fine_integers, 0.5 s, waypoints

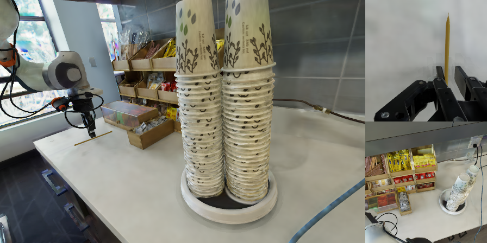R 449 309 27, -2 2 -100, 14 99 1, 22. Camera 201 -502 341, 67 64 -38, 65 -75 -11
44926,30944,2671,-2229,-31108,-239,2203

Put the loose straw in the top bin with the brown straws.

45367,30753,901,-2353,-31338,-57,2227
